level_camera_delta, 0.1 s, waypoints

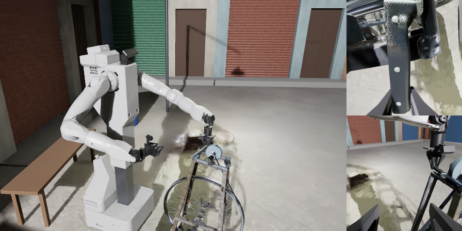R -94 801 1593, 68 1 73, 73 0 -68, 58. L 247 883 1749, -6 99 -8, -82 -1 58, 20. Base. Camera 1840, 0 34 94, 100 0 0

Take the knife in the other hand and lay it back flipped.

R500500500500500500501 L500504500500500500480 B500500501
